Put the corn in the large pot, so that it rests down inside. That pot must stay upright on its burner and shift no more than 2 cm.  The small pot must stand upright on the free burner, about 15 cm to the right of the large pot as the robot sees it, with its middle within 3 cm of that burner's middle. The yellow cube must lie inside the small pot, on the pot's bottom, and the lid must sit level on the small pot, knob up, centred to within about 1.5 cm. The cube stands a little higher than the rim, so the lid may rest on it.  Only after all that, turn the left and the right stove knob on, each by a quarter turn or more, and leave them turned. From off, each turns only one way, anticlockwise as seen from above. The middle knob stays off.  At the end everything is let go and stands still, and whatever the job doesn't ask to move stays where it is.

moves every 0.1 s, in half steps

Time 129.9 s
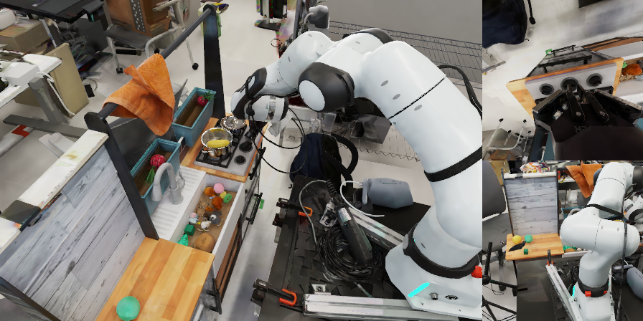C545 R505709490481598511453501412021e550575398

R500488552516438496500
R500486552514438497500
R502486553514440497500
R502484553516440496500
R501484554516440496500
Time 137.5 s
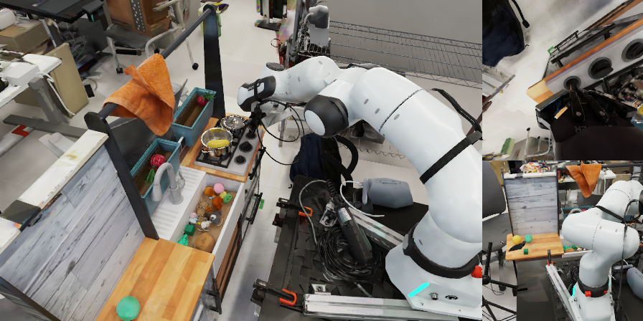C545 R507716513479597512423491437008e558599406

R495504503490566507492
R496504502494552505492
R496504502496542506492
R496504502497528504492
R496504502499520503492
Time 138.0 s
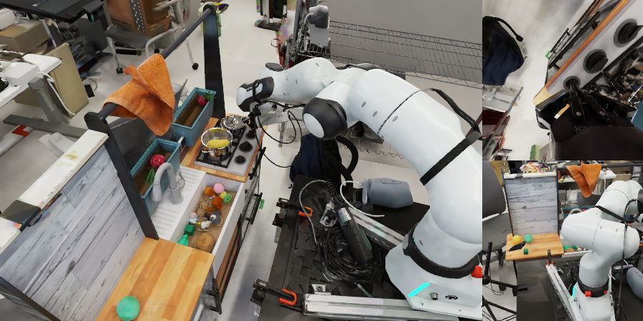C545 R507716512480597512410487458008e557600406

R496504502501514502492
R496504502501512502492
R496504502501512502492
R496504502501512502492
R496504502501512502492
R496504502501512502492
R496504502501512502492
R496504502501512502492
R496504502501512502492
R496504502501512502492
R496504502501512502492
R498502501501512502492
R500500500501512502492
R500500500501512502492
R500500500501512502492
R500500500501512502514
R500500500501512502500
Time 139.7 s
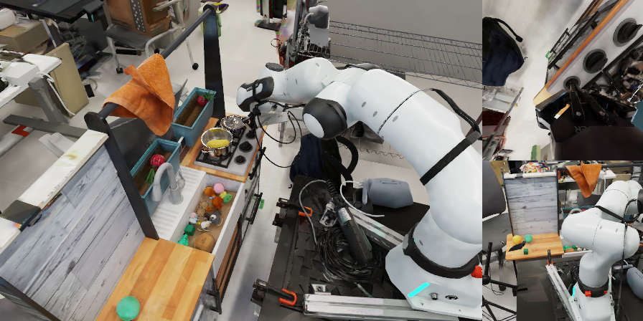C545 R507716513479597512410486459012e557600406

R500500500501512502500
R502498499502510499495
R503498496502508499490
R500498496499504498493
R502498495
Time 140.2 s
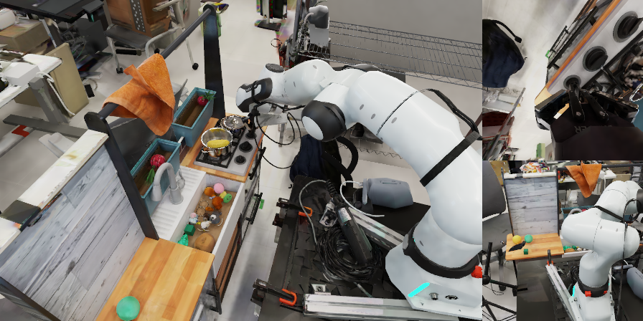C545 R507716513479597514408486463011e556600405

R502498495
R502498495
R502498495
R502498495
R502498495
R502498495
R504494494
R504492494
R506486490500500500509
R509482486500500500509
R512470485500500500507
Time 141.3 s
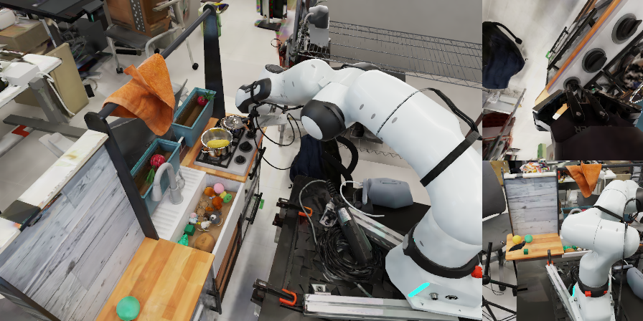C545 R507716512480597514408486464021e556598404

R515458486
R512426489503496501500
R508396494505494502500
R501382497510490502500
R498380496515486503500
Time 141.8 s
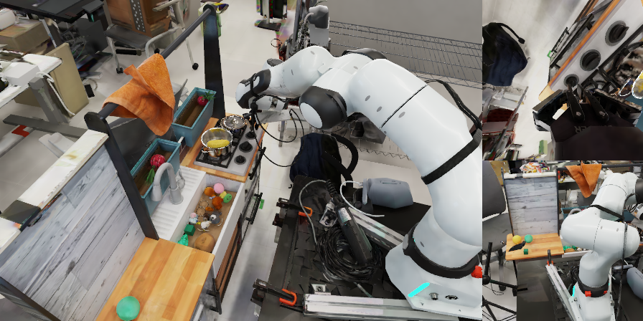C545 R508707511480597517408488463021e553589403

R487394500517486502517
R478410500519484502517
R462432508519484502514
R448450518521484501500
R438466528523484502500
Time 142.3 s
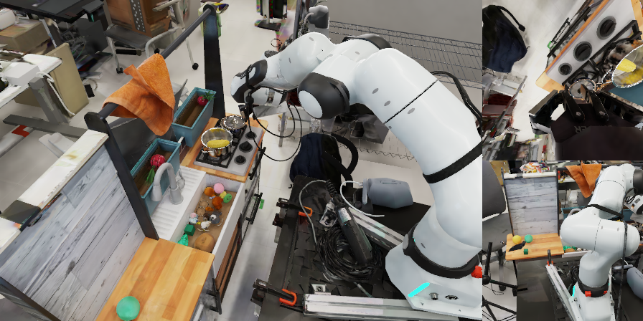C545 R503697512479594526410492456038e551580400

R437474535523484502500
R440482540521484502500
R455486539516486501500
R458490542516488501500
R461488542516488501500
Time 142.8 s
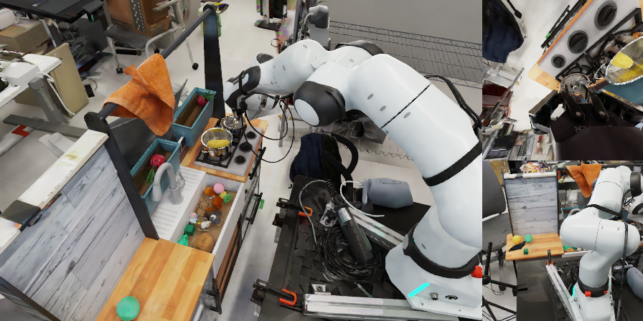C545 R495696514477592532412495452038e548584398

R463486542516488501500
R464486539516488501500
R466484538515488499500
R467484537513490500500
R469484536513490500500
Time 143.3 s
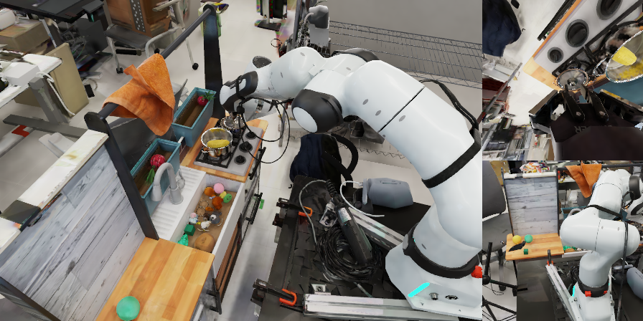C545 R491697516475590536414496449038e548588398

R471484535513490500500
R477484534513492498500
R482482530511492499500
R485482528510494497500
R489480526508494498500
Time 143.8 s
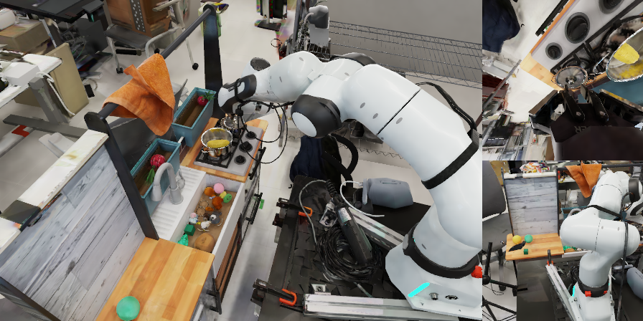C545 R489697517475589537415498448038e548591399

R489480526508494498500
R490480525506496499500
R492484520504496500500
R497490515
R500498509
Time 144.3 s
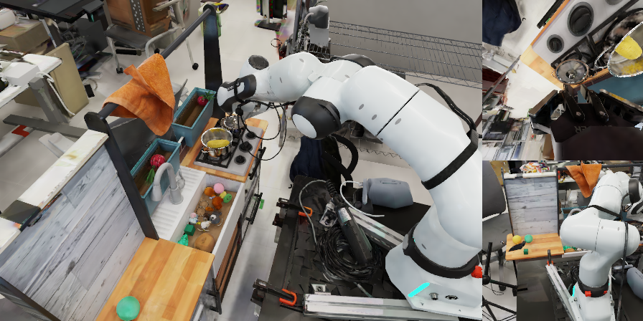C545 R487694520475588540416501445038e548592399

R502502504
hold
R498502496
R497500495
R497498495
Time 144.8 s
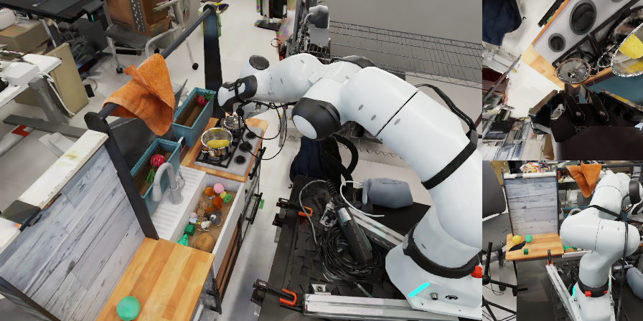C545 R488695521475588540416501446038e549593399

R497498495
R497500495
R500498496
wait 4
R501496497
R496510502
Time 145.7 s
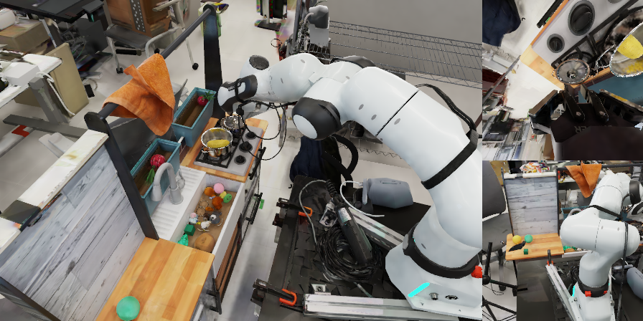C545 R488695521475588539416500446038e549593400

R496520506
R496528509
R495530512
R495534512
R494536510
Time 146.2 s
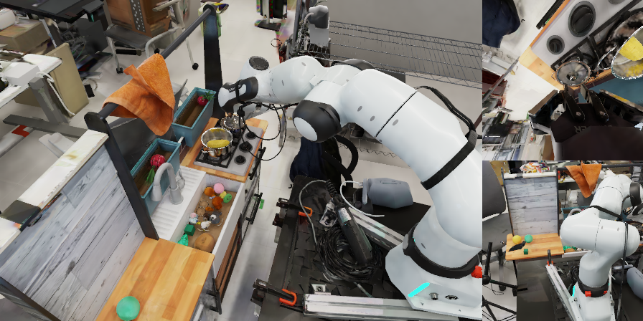C545 R488698521475589538416499445038e550595400

R494534510
R494528510
R495526507
R495524507
R496520506
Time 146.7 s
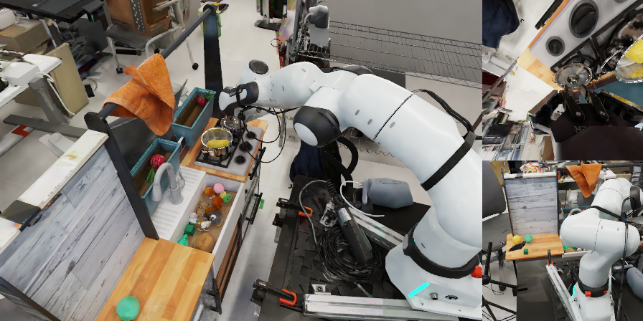C545 R487701521475589538416499445038e550599401

R496518506
R496516506
R496514505
R496514505
R496514505
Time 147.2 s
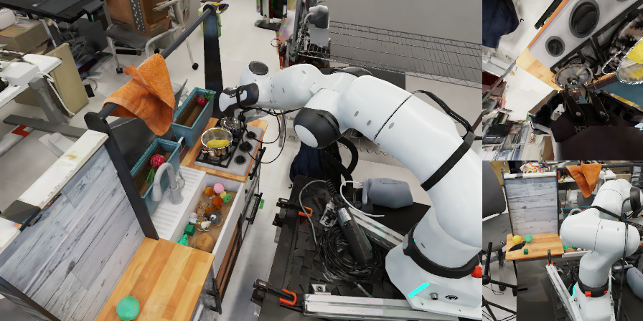C545 R487702521474589538416499446038e551601401

R497512504
R498508505
R500504504
R501498506
R502496504
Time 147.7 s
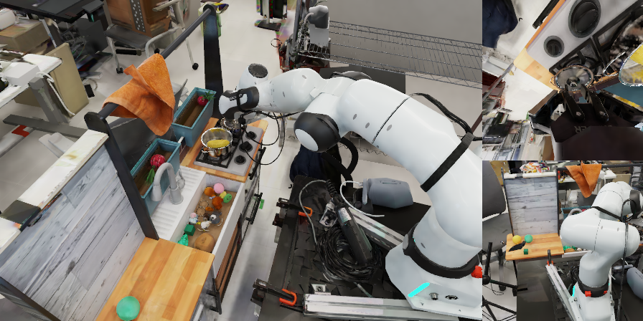C545 R487704522474589539416499445038e551603401

R504496503
hold
hold
hold
hold
hold
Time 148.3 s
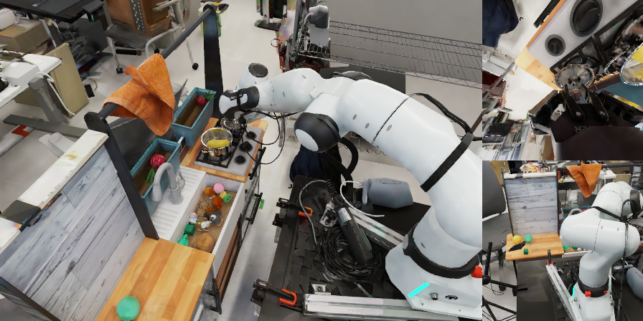C545 R487703522474588539416500445038e551603401

R501500497502500499462
R501500497502500499462
R501496497502500499465
R501494497500500500475
R499490498500502500484
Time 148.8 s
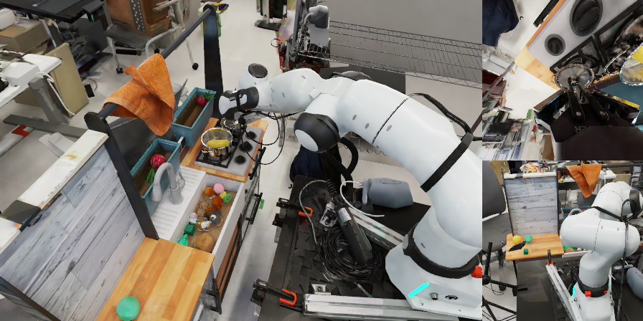C545 R487703522474588540416500445016e551603401

R499486498500502500484
R493484499500502500484
R487482500
R482486500
R479488502
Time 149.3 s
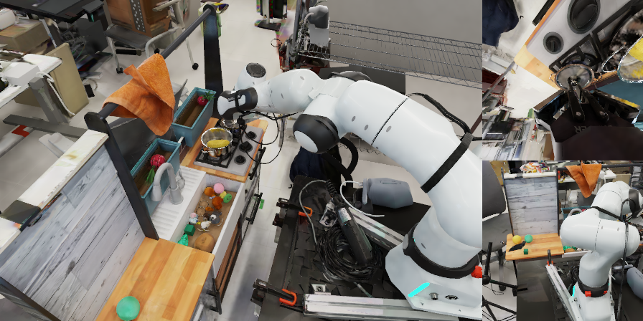C545 R485702522475588541416501446016e550603400

R481492503
R486500503
R488508504
R490512503
R493514504
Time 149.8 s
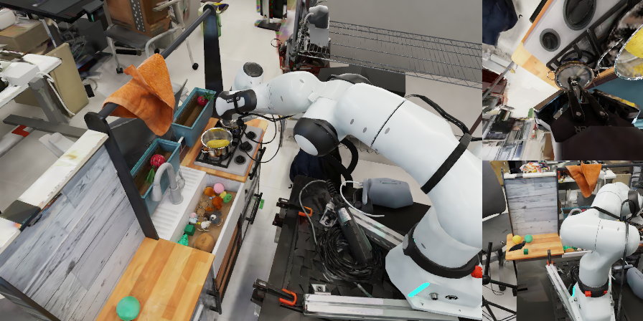C545 R483701522475588541415501447016e550605400

R495512503
R497510504
R500508504
R500504504
R500502504
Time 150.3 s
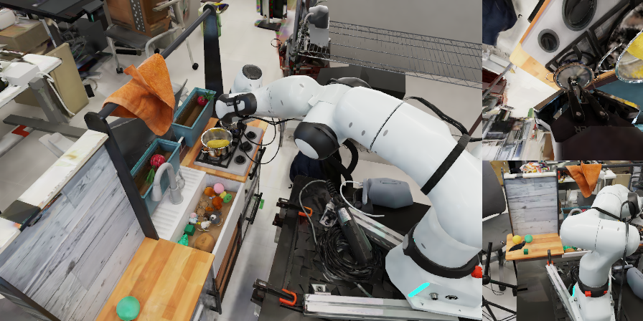C545 R483703522475588541415501447016e551608400

R500502504
R500502504
R502502504
R502500504
hold
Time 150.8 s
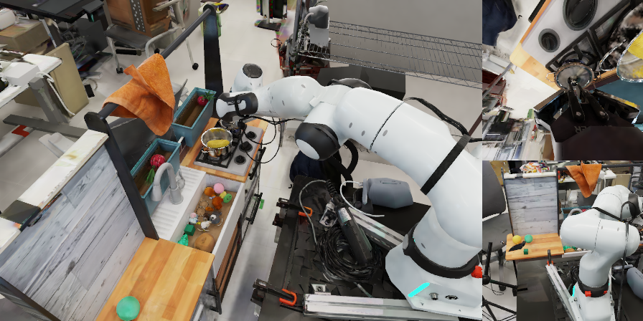C545 R483703523475588540416501446016e552609400

hold
hold
hold
hold
hold
hold
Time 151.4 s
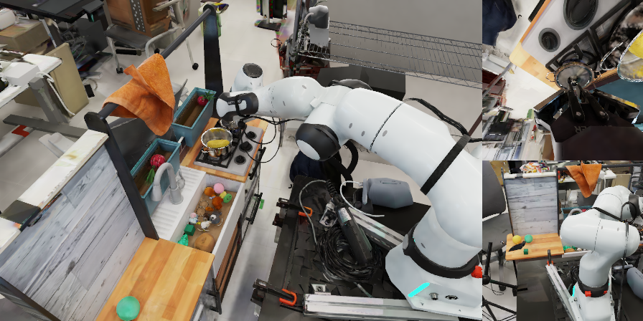C545 R483703523475588540416500446016e552609400

R499500498498500501530
R499500498498500501530
R499500498498500501530
R500500500500500500521
R500500500500500500511
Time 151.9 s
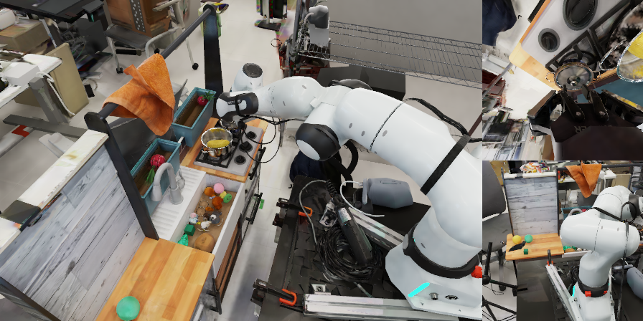C545 R483703523475588540416500446045e552609400

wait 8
R503490496
R505480493
R510462484
R517446476
R523434461
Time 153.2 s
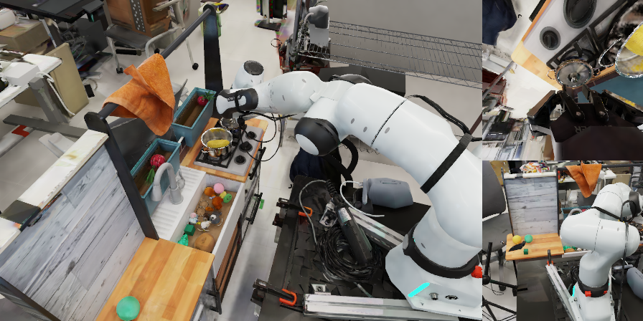C545 R483699523474588541415500447046e551604400

R529430447
R526448446
R525468451
R523484461
R521492471
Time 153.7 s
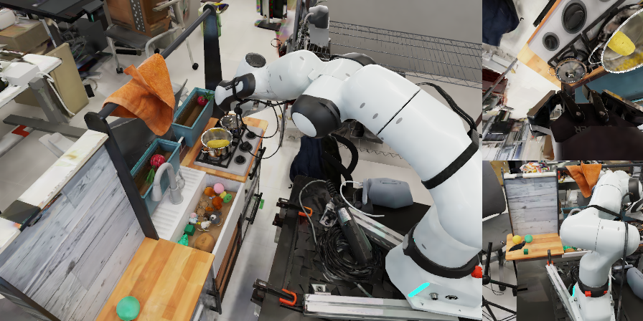C545 R485692519475588539416500446046e548590398

R518496477
R513494482
R513498482
R518508482
R522518486
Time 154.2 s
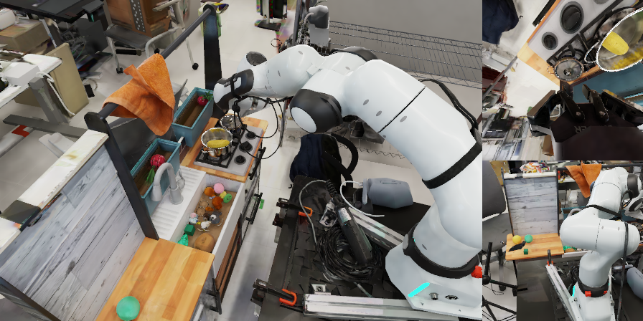C545 R484689517473588540416500446046e546586397

R522520491
R514516497
R505508502
R497500504
R496498505
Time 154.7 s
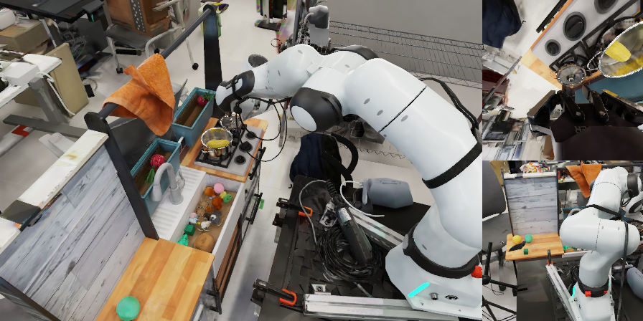C545 R487692516475588540416500446046e546585397

R496498505
R496498505
R496498505
R496500505
R496500505
R497502504
R499502503
R499504503
R499504503
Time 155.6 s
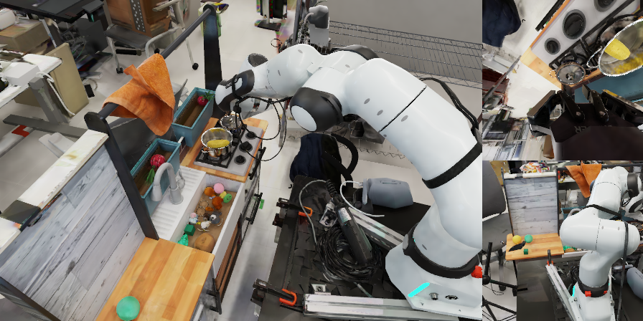C545 R487691516475588540416500446046e547585397

R530510498491500496480
R559518492484502490480
R565518491484502490482
R579516488480502488493
R587516482478500484500
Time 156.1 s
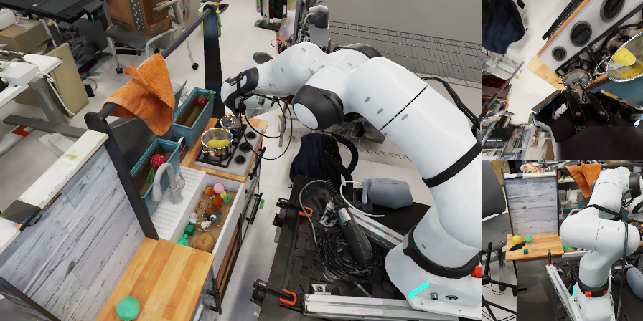C545 R494694517478591534415499447026e548585398

R585522477476500483500
R579526475477500482500
R562536477477500482500
R548546480477500482500
R532554488480500483500
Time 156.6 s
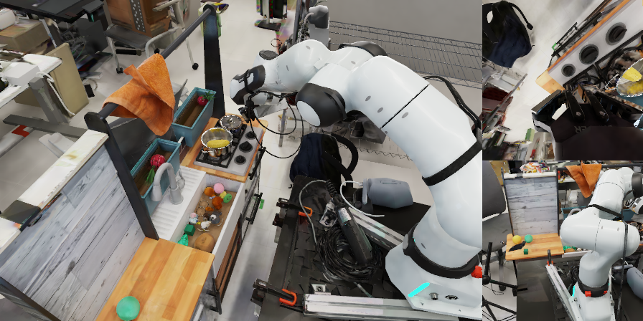C545 R505700513485597521415498447026e551586401

R520560499486502485500
R513560507488504486500
R509554509491504487500
R510544511494504488500
R508536512495504491500
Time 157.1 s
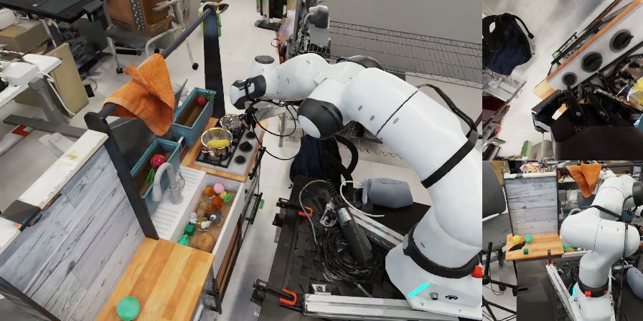C545 R506709512489598514415498447025e553595403

R508528512498502492500
R508522512499502494500
R510518511501502493500
R511518508501504493500
R511518508498504492500
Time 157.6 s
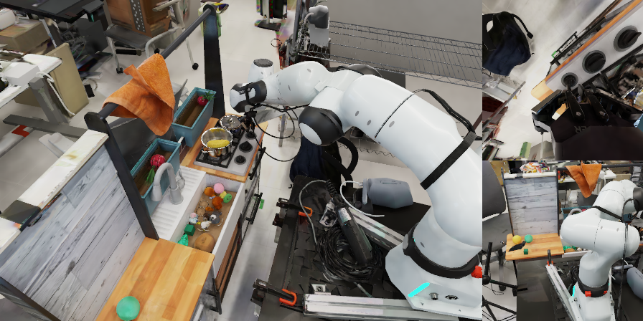C545 R505713512489599513415498447025e554601403

R513518507498504492500
R514514509501504493500
R515510508501504493500
R514508506501504493500
R514504506501504493500
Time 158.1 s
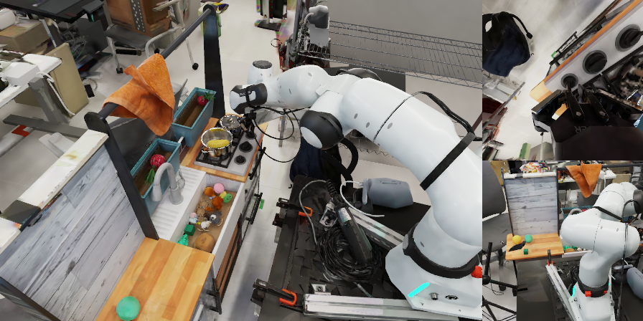C545 R504714512489599513415498447025e555604404

R515504508501504493500
R517504507501504493500
R513504504499502494500
R510504502
R504502500
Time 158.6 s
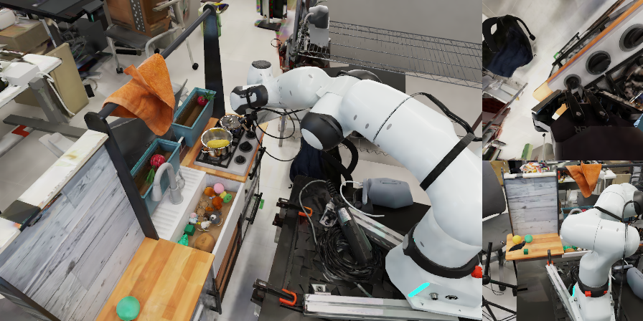C545 R506715513492599513415500448026e556605404

hold
hold
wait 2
R500502500
R500506500
R500508500
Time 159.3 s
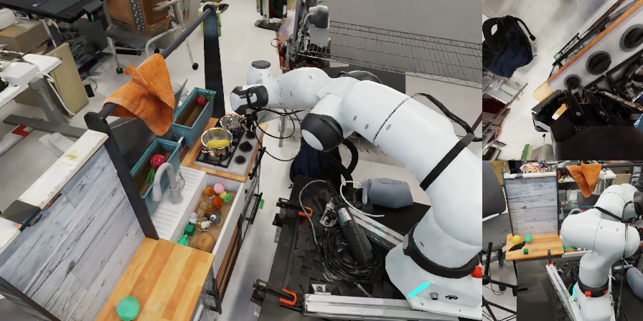C545 R506715513493599513415500448025e556606404

R500510500
R500508500500500500491
R500506500500500500491
R499504503500500500476
R499502503500500500484
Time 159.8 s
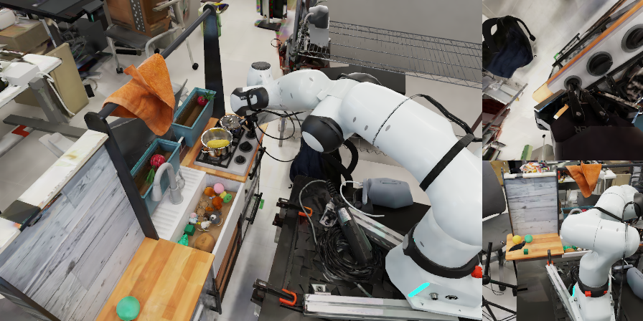C545 R506716513493599513415500448011e556607404

R499502503501500502486
R498502501501500502492
R498502501503500501492
R498502501503500501492
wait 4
R498502501503496501492
R498502501502490499492
R498502501504476498492
R498502501504464495492
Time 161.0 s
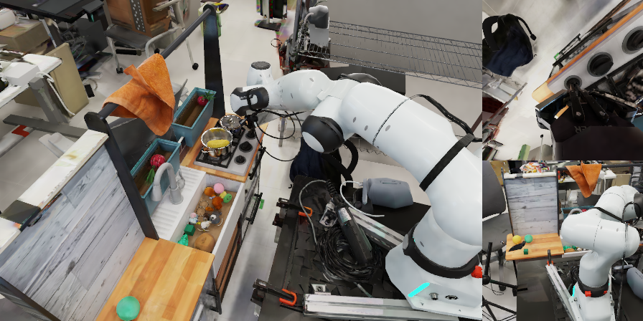C545 R506716513493599512417501444008e557607404

R498502501506450495492
R498502501505438493492
R498502501505432493492
R501502502505428493492
R501502502505428493492
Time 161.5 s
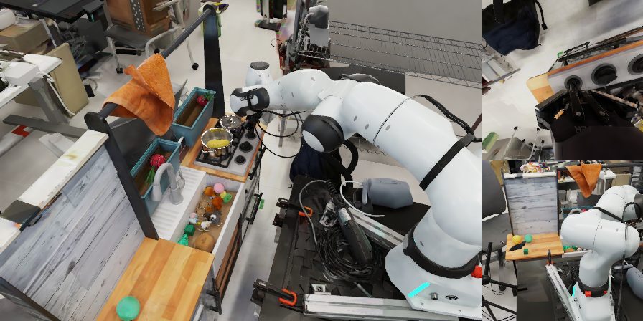C545 R506716513494599513444507418008e557607404

R501502502506426495492
R501502502506426495492
R501502502507426492492
R501502502507426492492
R501502502507426492492e512486510
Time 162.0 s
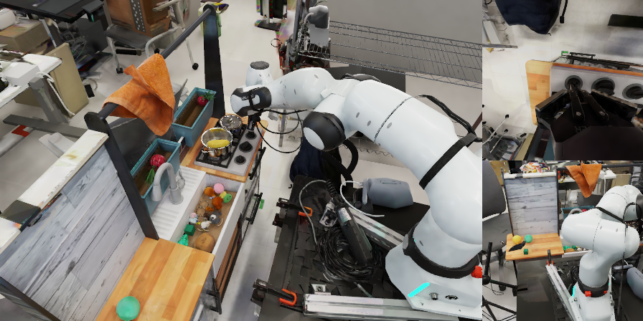C545 R506716513494599512485511402008e558607405

R501502502508426494492
R499502503506426495491
R498502501508426494491
R498502501508426494491
R498502501510426493492
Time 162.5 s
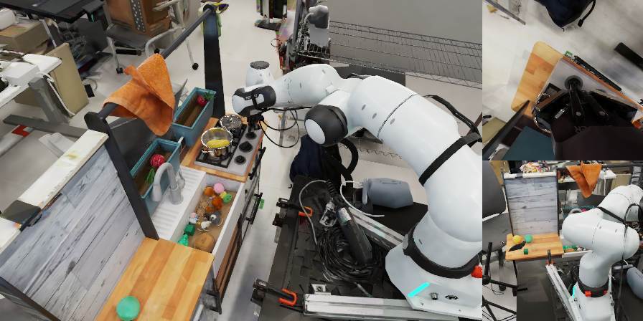C545 R506716513494599512529513405008e560607406

R499502503508426494491
R498502501508424494492
R498502501508424494492
R499502503508432494492
R499502503508440494492
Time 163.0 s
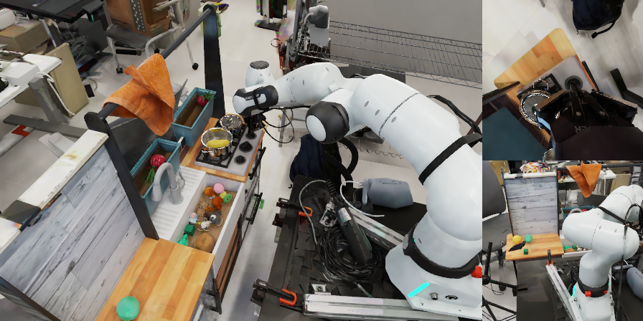C545 R506716513494599512566513426008e561606407

R499502503507454496492
R499502503506464499492
R499502503504474500492
R499502503505482502492
R499502503504488503492
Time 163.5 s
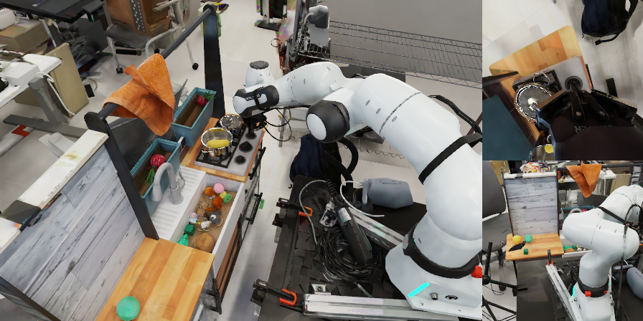C545 R506716513494599512578512438008e561606407

R499502503504492503492
R499502503504492503492
R499502503504494503492
R500502500504494503492
R500500500504494503492
R500500500504494503492
R500500500504494503492
R500500500504494503514
R500500500504494503500
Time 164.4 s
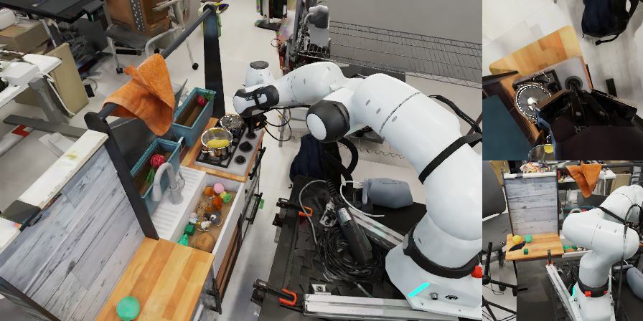C545 R506716513494599513578513439012e561606407

R500500500504494503500
R499502494501494502495
R498502487498494501489
R494502483498496501492
R491502482
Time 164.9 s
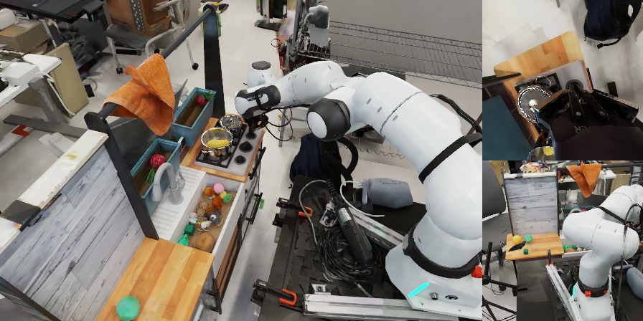C545 R507716515493599515579515441012e562605408

R491502482
R491502482
R492502484
R496502488
R500502496
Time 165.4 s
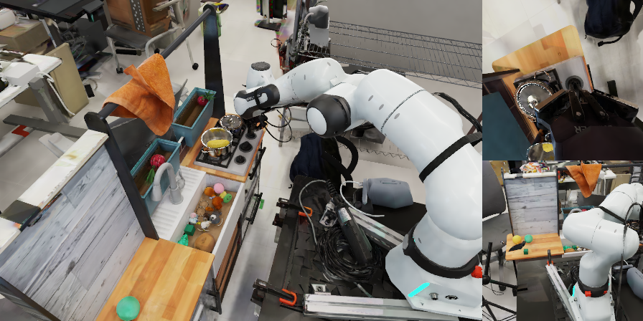C545 R506716513492599514580514441012e561603408

hold
R505496502
R505492502
R505488502499500498514
R506484504500500500514
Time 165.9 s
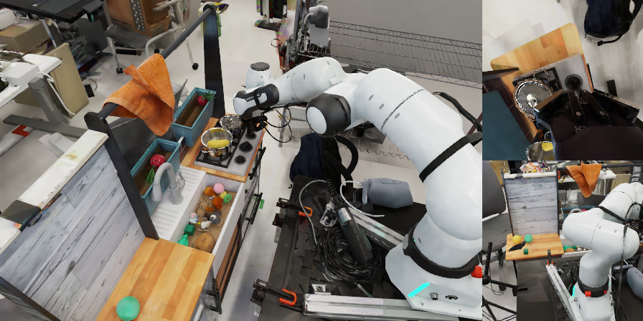C545 R506716512493599513580514441019e561602407

R507472505500500500512
R509460504
R505458497499516503500
R501462488496532505500
R495468482495546507500
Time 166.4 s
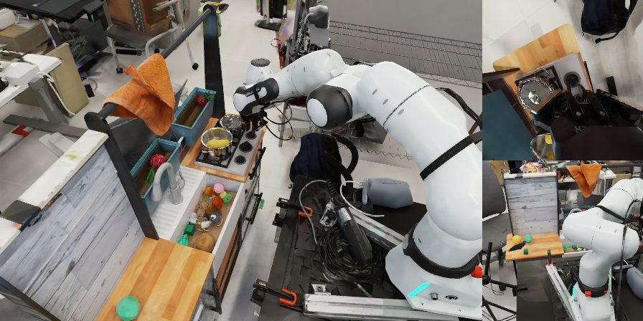C545 R505712510492599511575513436026e560596407

R496476479496552506500
R499480480496554506500
R502482481496558506500
R502482483496558506500
R503482485498560505500
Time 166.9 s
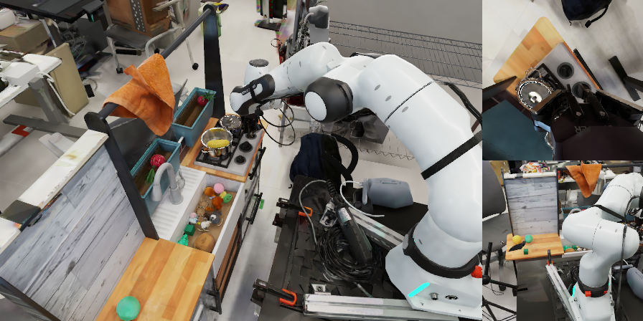C545 R503711503491599508551511415026e557590406

R503482485498560505500
R503484485498560505500
R503484485498560505500
R502484486498560505500
R503482487498560505500
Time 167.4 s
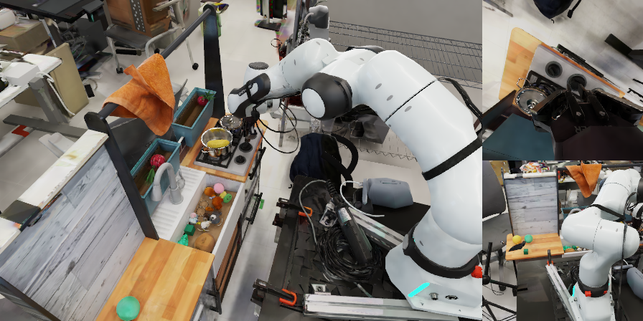C545 R501711497490599506519508402026e554585403

R500482487498558505500
R500482487498558505500
R500482487498560505500
R501484488498560505500
R501484488498560505500
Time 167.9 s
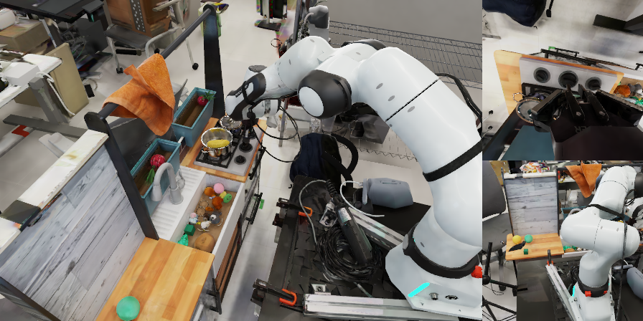C545 R499711490488599505484503401026e551581400

R499484489498558505500
R499482489498558505500
R496482488498558505500
R496482488498560505500
R496482488498560505500
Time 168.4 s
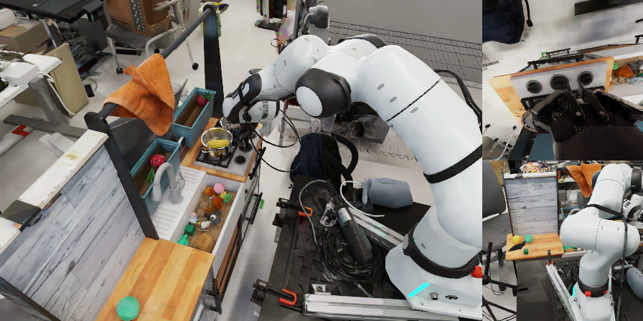C545 R498711484486599504452497412026e548577397

R497482490499560507500
R497482490499558507500
R497482490498558505500
R495482491498558505500
R494482492498560505500
